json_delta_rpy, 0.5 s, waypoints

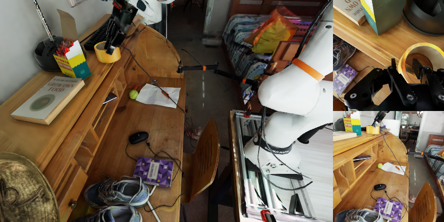R 660 -86 649, 46 34 -82, 61 -79 1, 38. Camera 327 443 925, 15 -68 -72, -98 -21 0

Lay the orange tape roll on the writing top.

{"arm": {"position": {"x": 2.6, "y": 4.4, "z": -14.5}, "rotation": {"roll": -0.1, "pitch": 0.2, "yaw": -0.1}}}
